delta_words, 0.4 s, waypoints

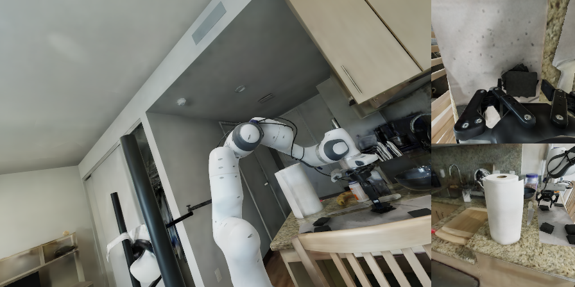R 591 318 765, 0 100 1, 60 -1 80, 74. Camera 346, 9 -22 97, 93 38 0

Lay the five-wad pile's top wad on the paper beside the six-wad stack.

R right 2 down 2 near 3 tipnear 1 close 1
